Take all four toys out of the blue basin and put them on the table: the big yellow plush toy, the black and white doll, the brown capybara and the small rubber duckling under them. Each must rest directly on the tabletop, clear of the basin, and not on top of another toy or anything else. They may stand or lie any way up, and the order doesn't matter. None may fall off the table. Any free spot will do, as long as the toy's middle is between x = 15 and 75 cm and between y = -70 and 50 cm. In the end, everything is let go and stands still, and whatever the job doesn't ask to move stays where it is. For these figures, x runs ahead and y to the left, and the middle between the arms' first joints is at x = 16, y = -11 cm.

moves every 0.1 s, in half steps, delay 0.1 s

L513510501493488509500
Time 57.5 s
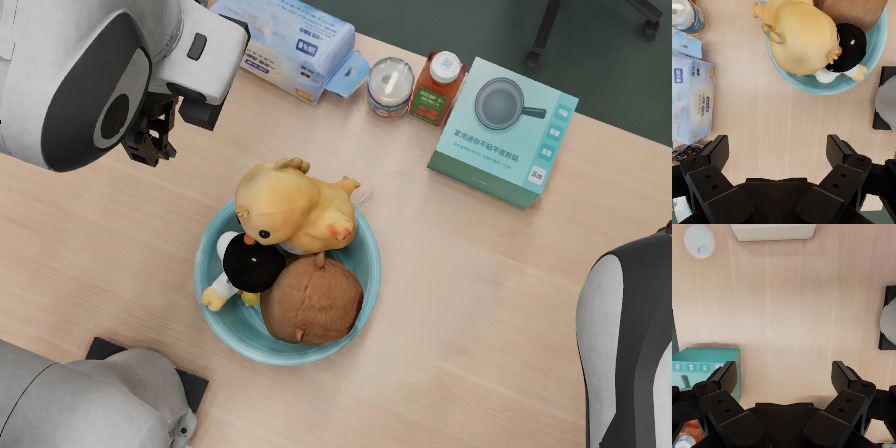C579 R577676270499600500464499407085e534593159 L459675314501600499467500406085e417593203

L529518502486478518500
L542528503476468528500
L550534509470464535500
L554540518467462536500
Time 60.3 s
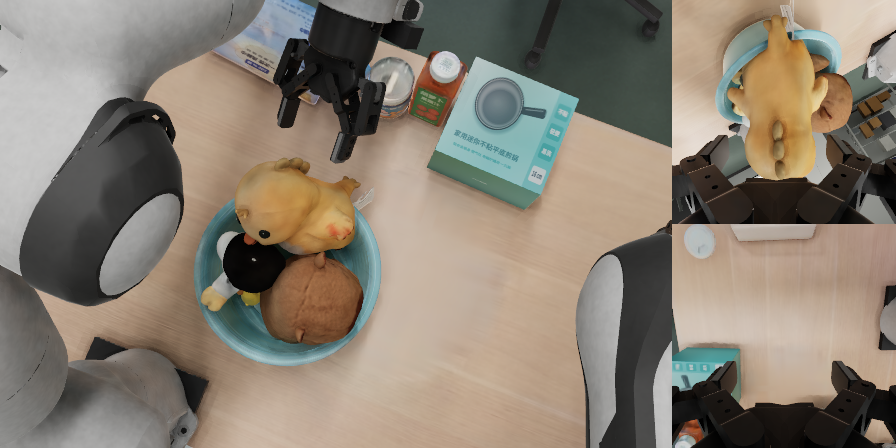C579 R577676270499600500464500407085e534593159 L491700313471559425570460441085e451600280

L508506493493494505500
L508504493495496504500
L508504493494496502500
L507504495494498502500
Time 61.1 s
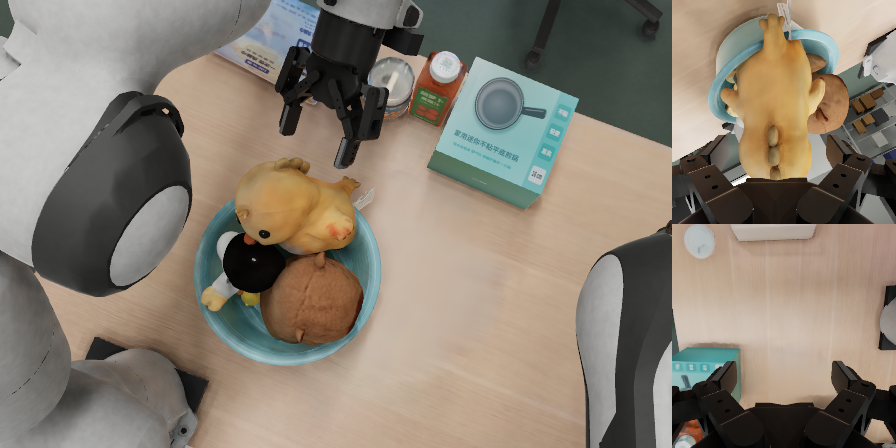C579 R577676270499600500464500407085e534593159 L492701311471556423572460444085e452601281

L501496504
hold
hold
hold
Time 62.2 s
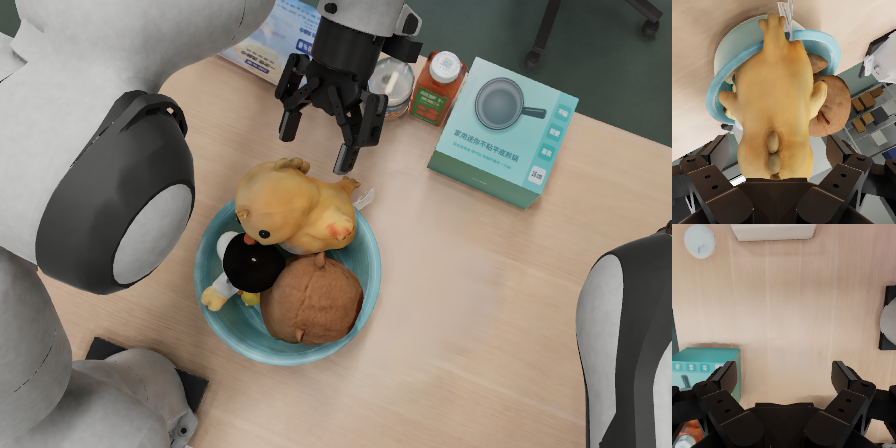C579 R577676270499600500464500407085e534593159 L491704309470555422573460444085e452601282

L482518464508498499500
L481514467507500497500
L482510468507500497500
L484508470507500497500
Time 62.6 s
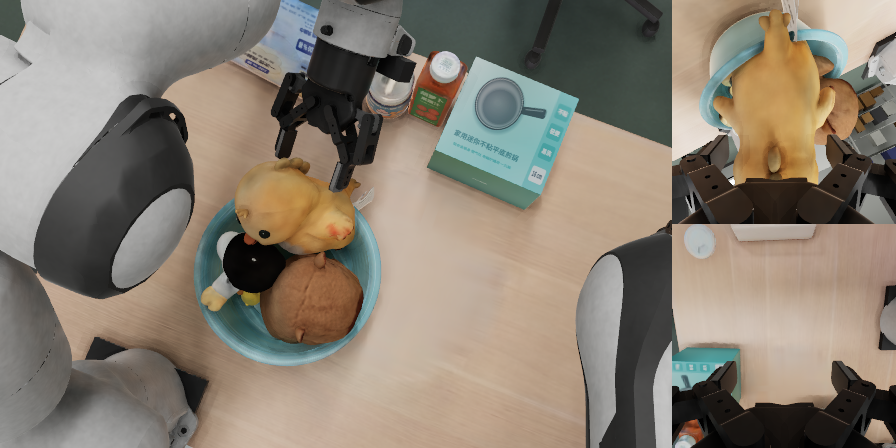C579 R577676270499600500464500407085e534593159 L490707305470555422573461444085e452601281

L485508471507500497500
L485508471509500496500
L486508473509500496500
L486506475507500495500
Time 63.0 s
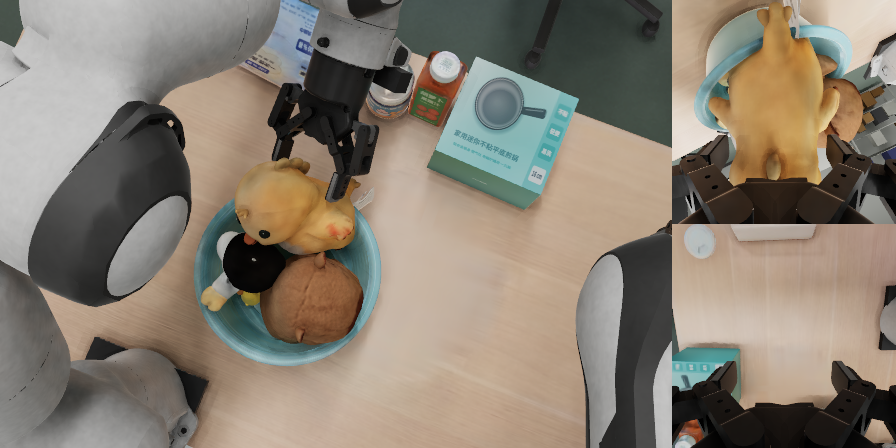C579 R577676270499600500464500407085e534593159 L489709303470555422573461444085e452600280

L488502481507500495500
L490500485507500495500
L491498488507500495500
L492498490507500495500
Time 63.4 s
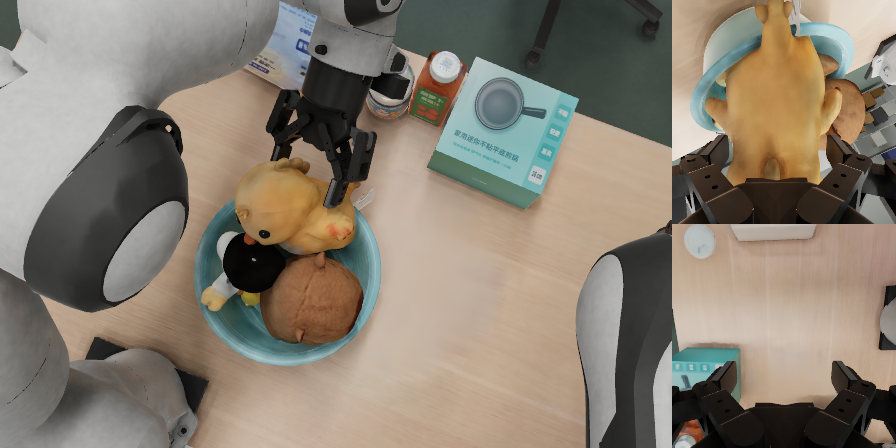C579 R577676270499600500464500407085e534593159 L488710301470555422573461444085e451599279

L492498490507500495500
L491496488507500495500
L492496490
L493498494
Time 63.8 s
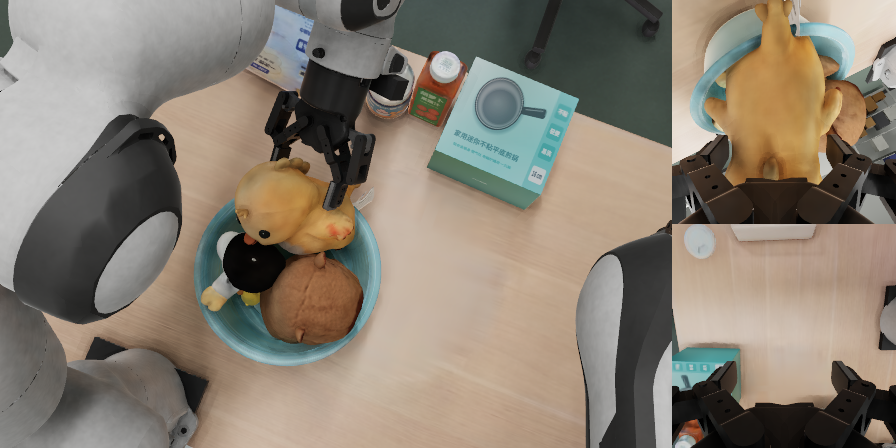C579 R577676270499600500464500407085e534593159 L488710301471557423573462444085e451598277

L495500498
hold
L501504504
L501504504
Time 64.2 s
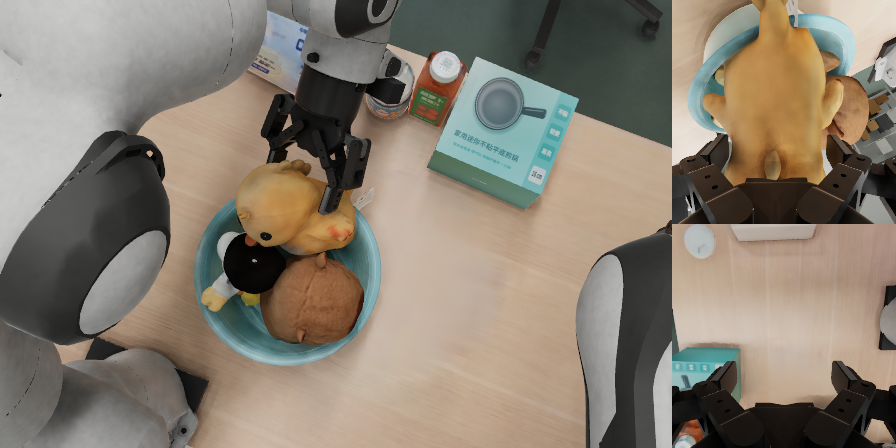C579 R577676270499600500464500407085e534593159 L487709299471559424573462443085e450596275

L502504506
L502504506
L503504503
L503504503
L505504502
L503504503
L503504503
L503502503
L504502505
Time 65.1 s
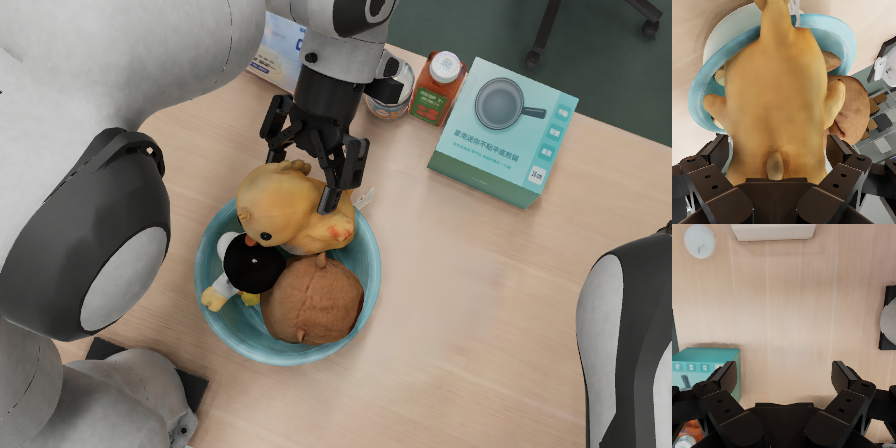C579 R577676270499600500464500407085e534593159 L487709299471558424573461443085e450596275

L504500505
L503498503
hold
hold
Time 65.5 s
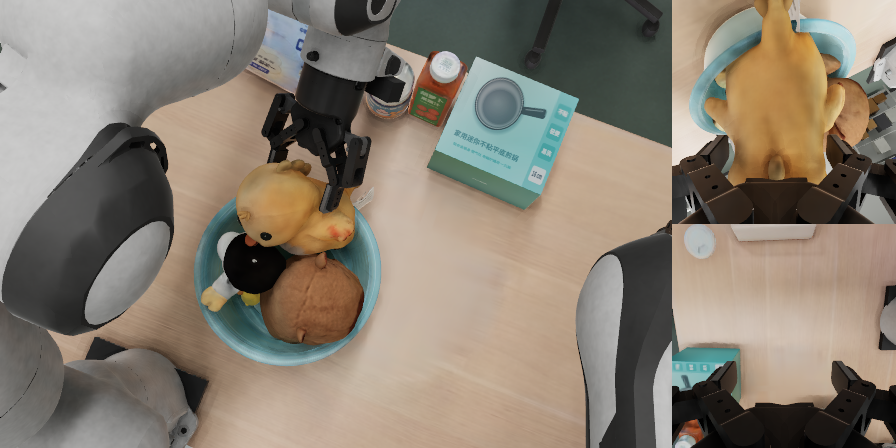C579 R577676270499600500464500407085e534593159 L487710300472558424573461443085e450597276

hold
hold
L499498498499500503460
L499498498499500503460
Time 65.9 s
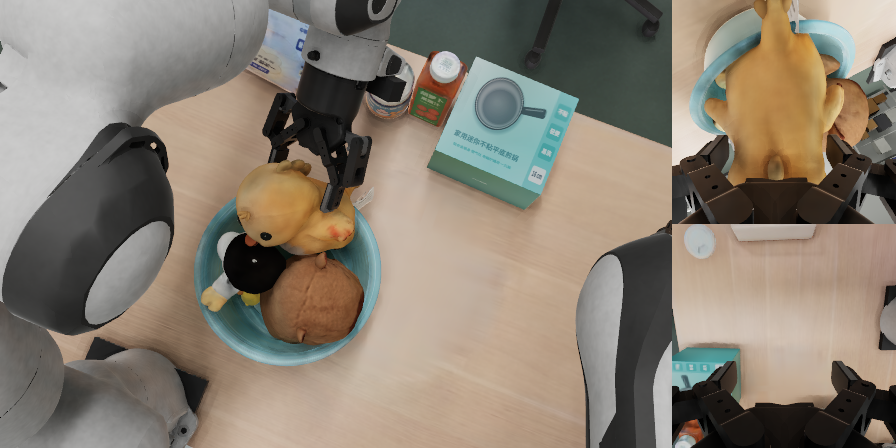C579 R577676270499600500464500407085e534593159 L487710300472558424573461443085e450597276

L497498499499500503460
L497498499499500503460
L497500497499500503460
L497500497499500503460
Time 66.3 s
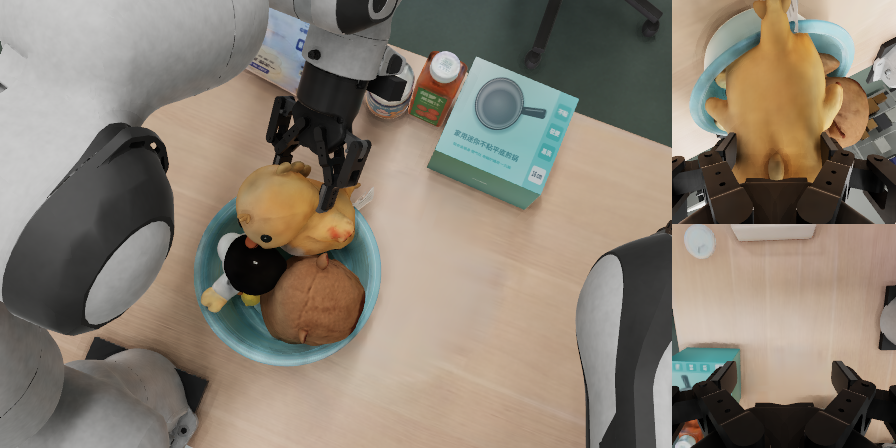C579 R577676270499600500464500407085e534593159 L487709300471558424573461443067e450597276

L497500497501500502460
hold
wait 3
R485504499 L497470499501506497490
R470506499 L497440499501510491490
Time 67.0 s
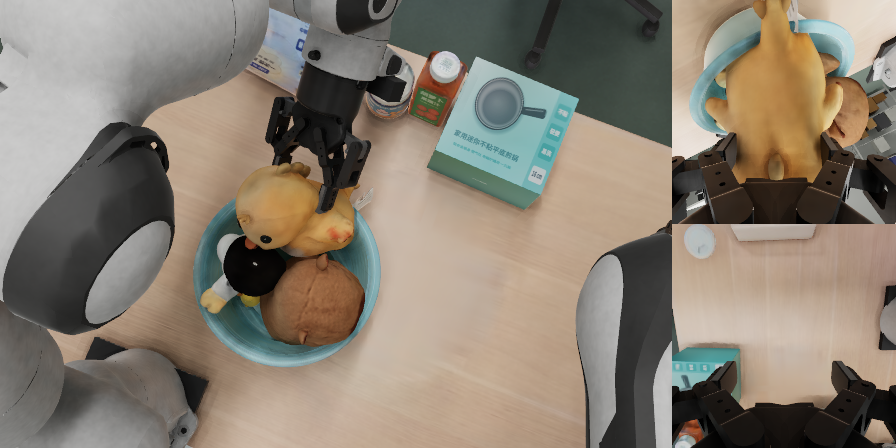C579 R577676270499600500464500407085e534593159 L487709300471558424573461443067e450597276

R454510498 L498412501501514487490
R456510497 L499418503505514485490
R448514494 L498406505507518480490
R445516491 L495400504508522476490
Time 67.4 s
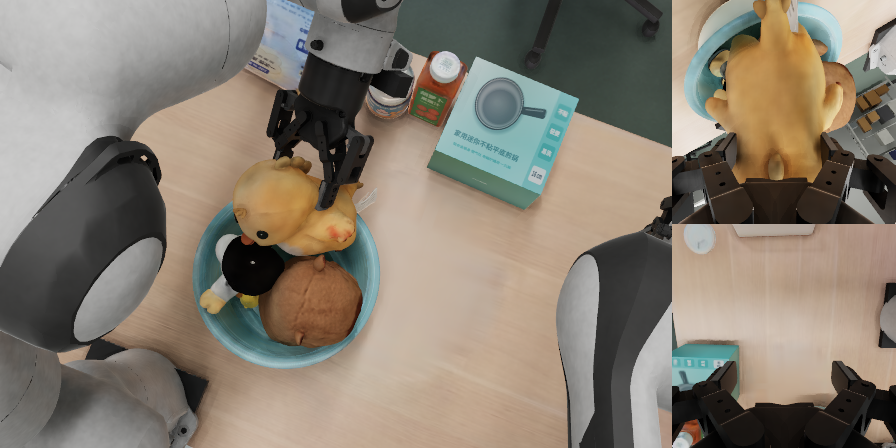C579 R573676270500600499464499407085e534593158 L488702300469557424569459441067e449595273

R440516488501500502500 L494392502508528471490
R436518488 L493388503510530469490
R436518488 L493386503509530467490
R436518488 L490386502509532467490
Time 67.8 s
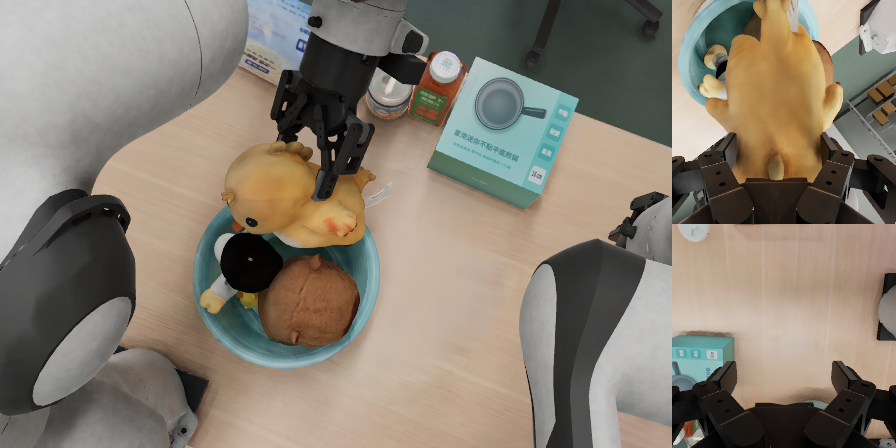C579 R566677271500600499465499406085e534594157 L488688300468562428557452434067e446591265

R437518487503500501500 L488386502509532467490
R438518489 L486388503510532469490
R438518489 L484390504510532469490
R436520490 L462402508510534469490
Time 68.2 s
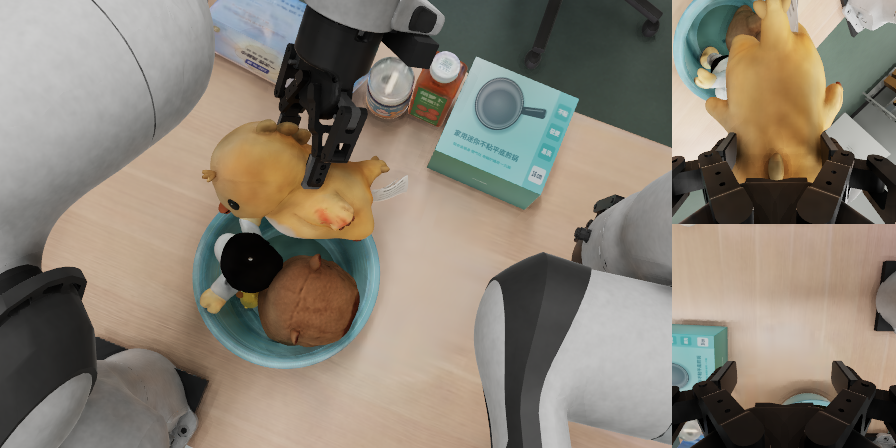C579 R558679270500600499466499406085e534595155 L488673300469568433540446426067e443588256

R434520491 L441414514509534467490
R441520490 L431430515508532469490
R443520491504500500500 L416468517508528469490
R443520491 L410502517508528469490
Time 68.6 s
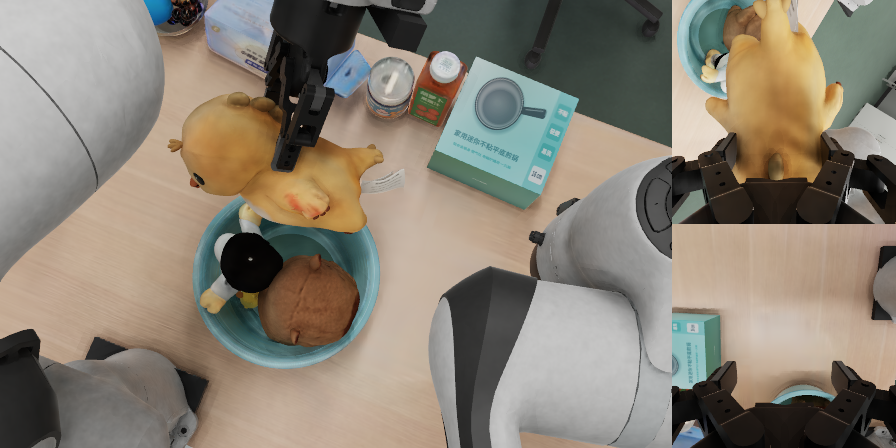C579 R550681270501600498466499406085e534596153 L483661302469574440521444420067e439586248

R443520491 L404532513508530469490
R443520491 L404554511508530469490
R443520491 L406562506510532469490
R443520491 L408562505511532468490
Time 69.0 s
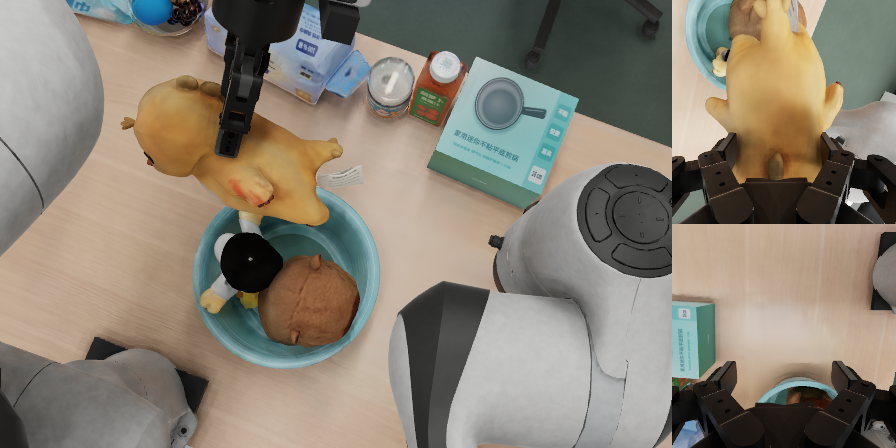C579 R542682269501600499467499406085e535597152 L471665306472578444503442419067e436585243

R443520491503500501500 L410560504511532468490
R443520491 L410558504511532468490
R443520491 L410556506513532467490
R443520491 L411558508513532467490
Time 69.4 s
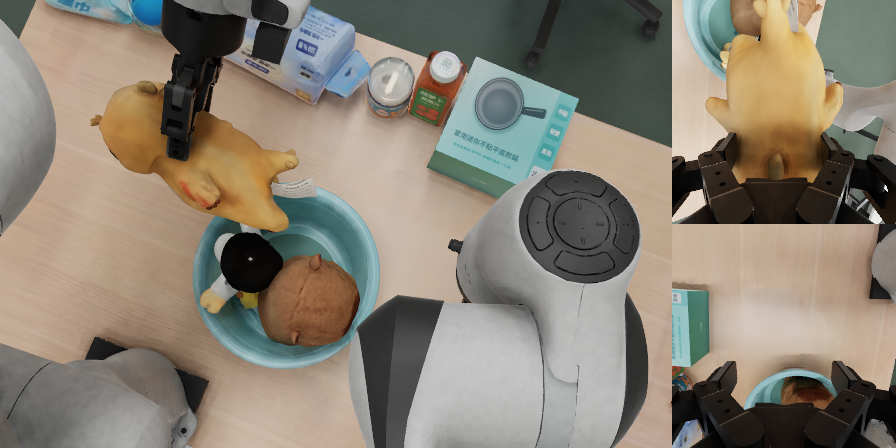C579 R535684269501600499468500405085e536597151 L459675308476582448485444419067e432584238

R442522494 L411558508513532467490
R442522494 L413558507511532468490
R442524494501500502500 L415558507511532468490
R442526494 L417558508511532468490
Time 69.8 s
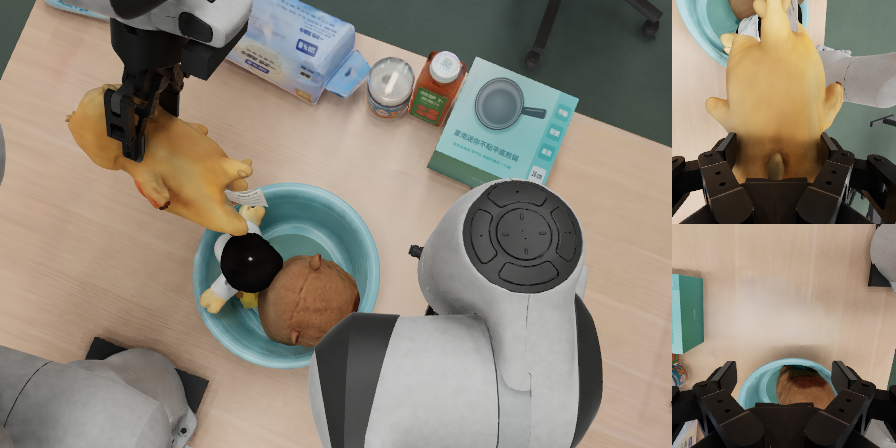C579 R527685268501600500468501405085e536597151 L447684311481586452466449421067e429584235

R443526496 L418558510513532467490
R441528497 L424562507513534467490
R442530499 L428566508514534469490
R440530499498500501500 L432568507512534470490
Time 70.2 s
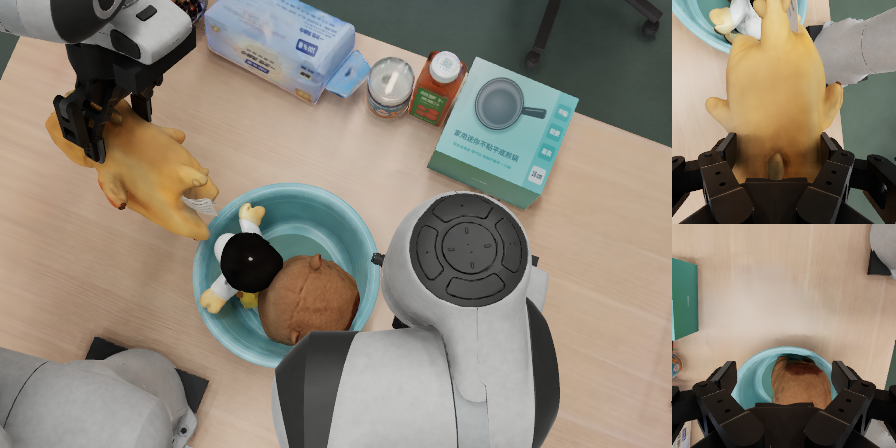C579 R520686268502600502469502405085e537597150 L436694313489589456449457426067e427584234

R440532499 L442574505512534470490
R438532500 L449582506510534470490
R438530500 L454588509510532470490
R439530502 L463598510508532471490
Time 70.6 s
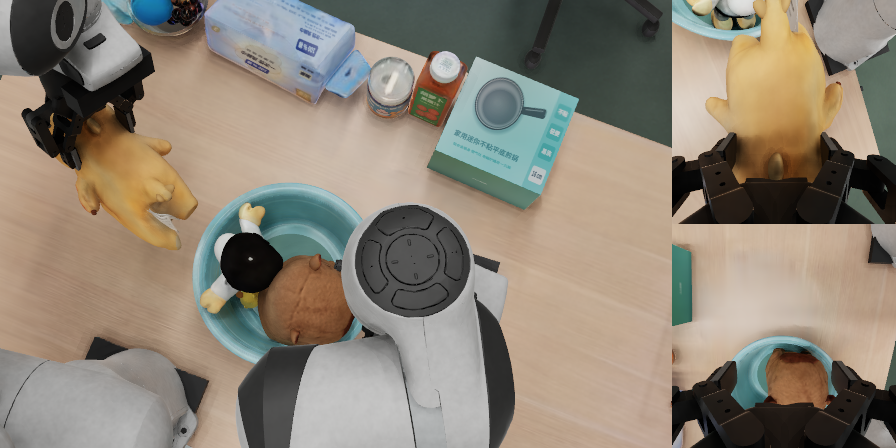C579 R513689267503600502470503405085e537596152 L428704313496592461434468432067e425584235

R437532503 L472604511506532472490
R439532504495500504500 L480602510506530472490
R450528504495500504500 L491578510504522477490
R460528502495500504500e488484537 L497566510506518481490
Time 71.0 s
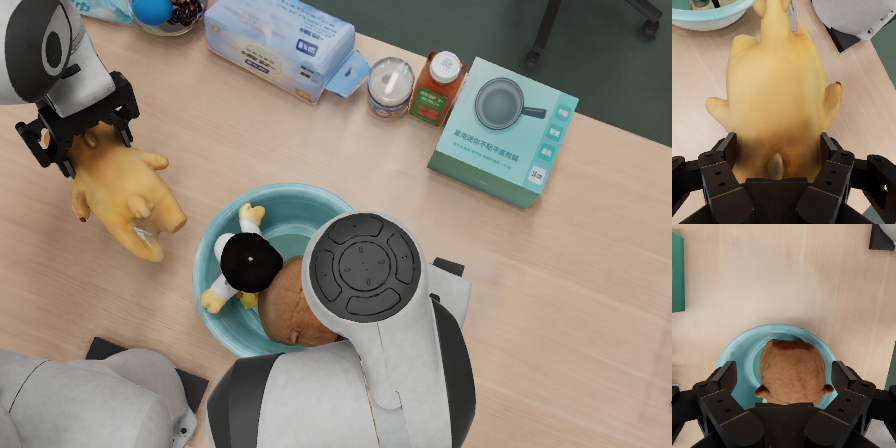C579 R506692267503600503470504405085e537595155 L423718314502593462421478442067e425585243

R469530503495502504500e489486532 L502556510505514485490
R475530503495502504500 L504550509508512486490
R482528504 L503546507507510489490
R487526505 L502540506507508489490
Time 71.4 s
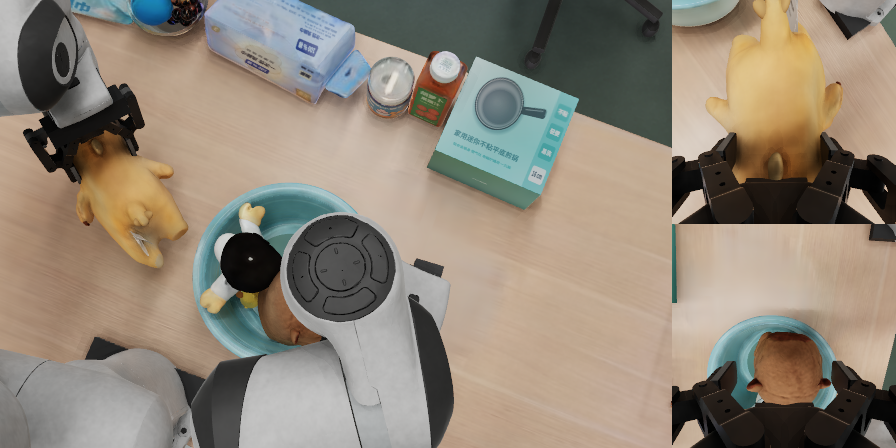C579 R502695267502600502471503404085e536594157 L423726314504592462417482447067e426585251

R489526506 L503534507507508489490
R491524505 L503530507507508489490
R491524505 L503526507507508491490
R493524503 L503526507507506491490
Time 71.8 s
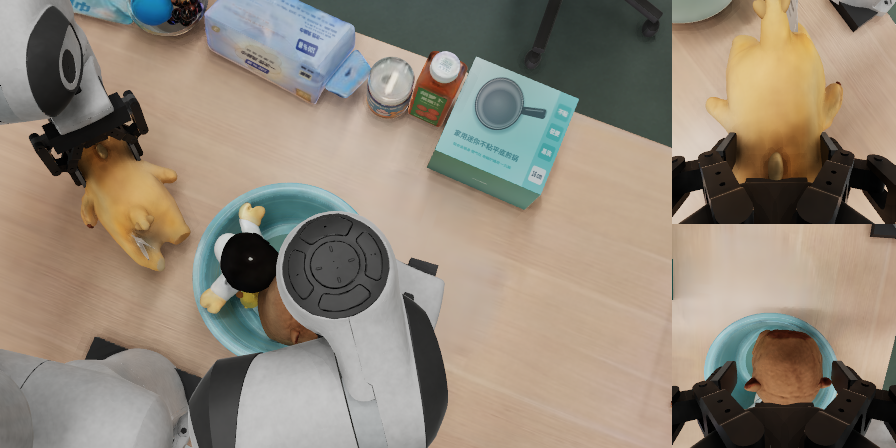C579 R501696267502600502472502404085e536593159 L423730314506592462415485449067e427586255

R493524503 L503526507507506491490
R494522502 L502522506506506493490
R497520503 L500516506506504493490
R497518503 L500510506506504493490
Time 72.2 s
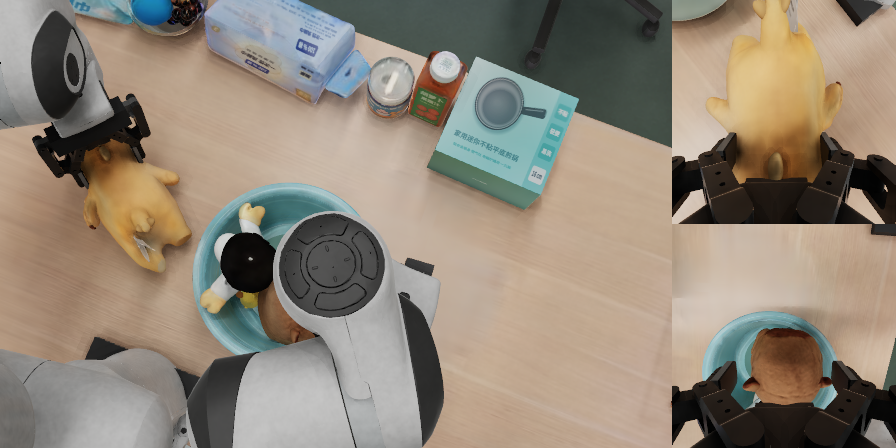C579 R501697267502600501472502404085e536592160 L423733314507592462414486450067e428587257

R499518503 L503506507506504493490
R499516503 L501504508507504495490
R501512502 L501504508507502495490
R500506500 L502504506507502495490
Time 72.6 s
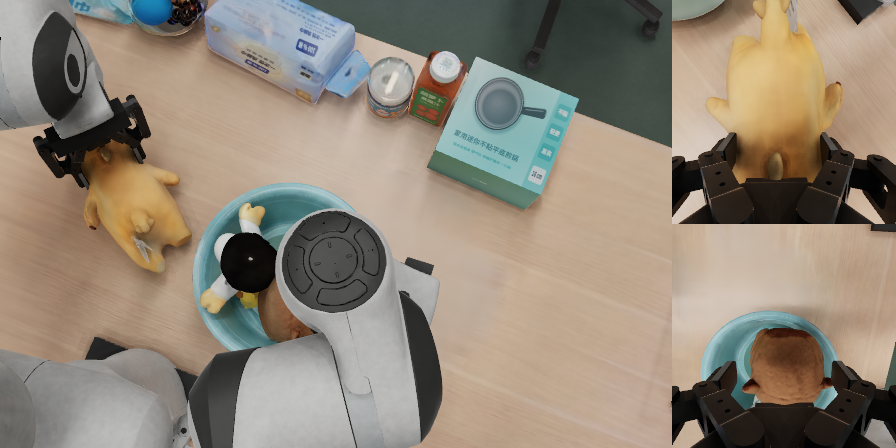C579 R501699267501600501470501405085e535592161 L423733314507592463414487451067e428587258

L503504501
L504502499
R498496501
R498496501
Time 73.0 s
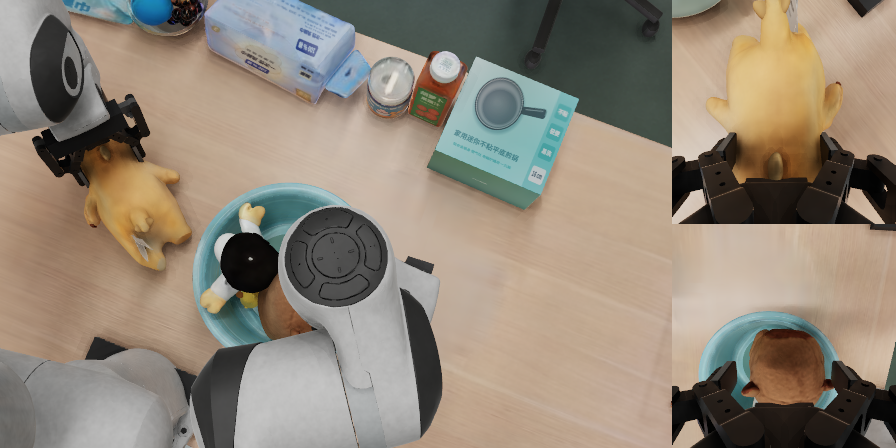C579 R501700267501600500470500405085e535591162 L423734315509593465413489451067e428587258

R498496501
R499496498
R499496498
R499496498
hold
R499496498
R499496498
R499496498
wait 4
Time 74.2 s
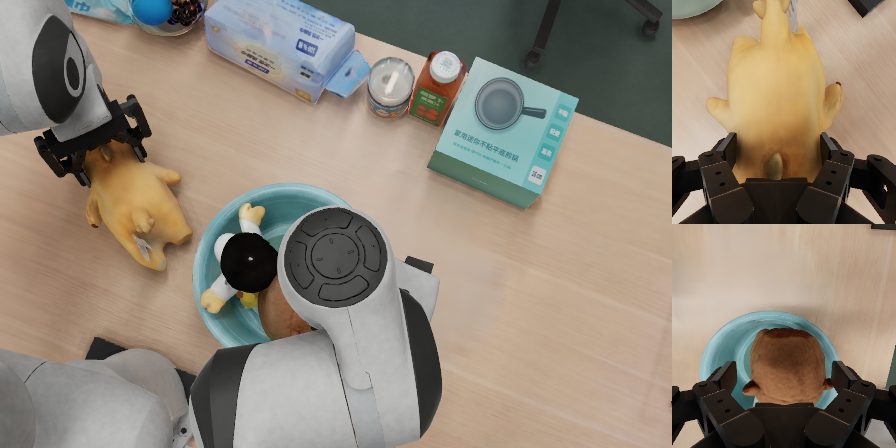C579 R501700267501600500470501405085e535592162 L423734315509593465413490451067e428587258

hold
hold
hold
hold
hold
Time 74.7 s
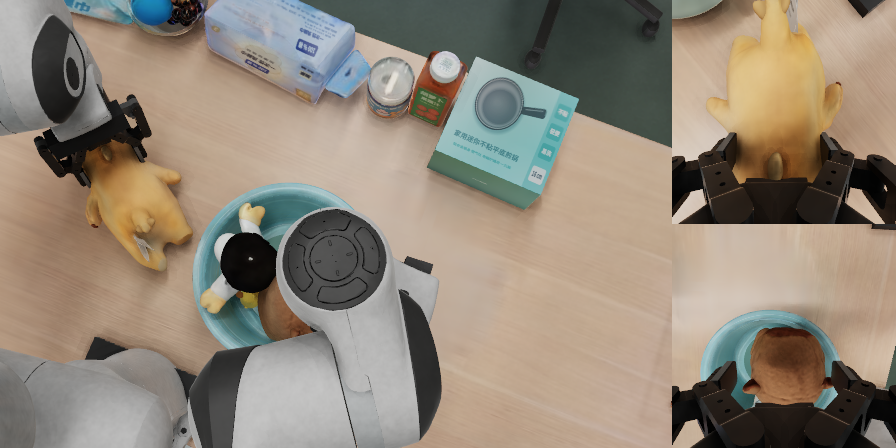C579 R500699267501600501470501405085e535592162 L423734315509593465413490451067e428587258

hold
hold
hold
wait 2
R495520498501500497500 L498500501498500501518
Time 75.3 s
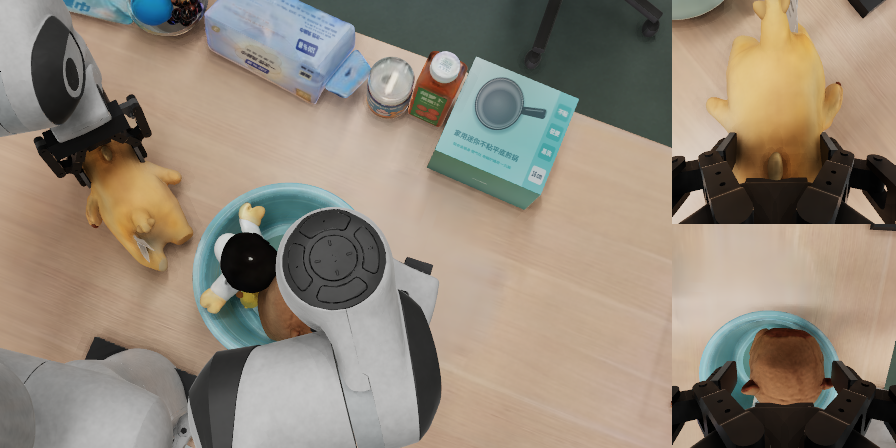C579 R500699267501600500470501405085e535592162 L423734315509593465413490451067e428587257

R490538495 L498500501498500501518
R490554497 L495472510498500501518
R494562500501498497500 L494450519498500501514
R495562504 L492434524
